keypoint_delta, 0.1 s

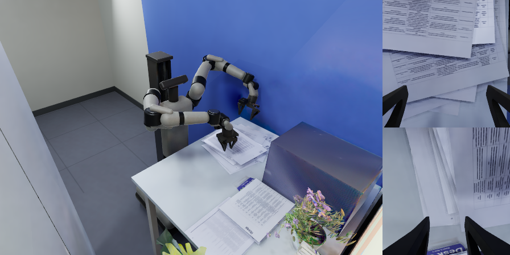R 196 838 1029, 8 100 -3, 90 -6 43, 38. L 341 808 1312, -31 91 -29, -66 1 75, 87. Base. Camera 933, 0 56 83, 100 0 0

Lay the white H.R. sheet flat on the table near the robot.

R507507520488499497491503511 L500500500497500504503501497 B500500500
